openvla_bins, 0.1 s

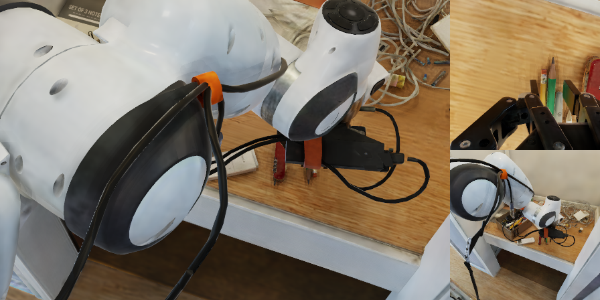R 147 16 1025, 0 51 86, -100 -7 4, 33. Camera 930, 0 -51 -86

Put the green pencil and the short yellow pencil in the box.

128 128 130 128 128 128 95
